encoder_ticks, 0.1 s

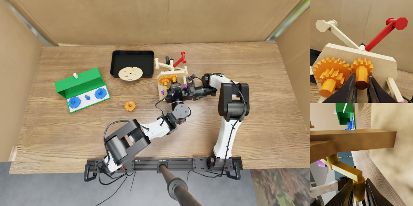R joints -1 134 84 -64 -76 -24, 367 -94 64, -7 97 -23, 1 -23 -97, 15. L joints -58 112 56 58 -62 -11, 371 -56 210, 100 8 1, 7 -97 22, 16. Camera 33 34 893, 33 1 -94, -1 -100 -1
2031,3574,3003,1324,1182,1779,15,1393,3321,2680,2711,1342,1917,16

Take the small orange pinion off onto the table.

2031,3574,3003,1324,1182,1779,0,1370,3308,2655,2724,1321,1920,7
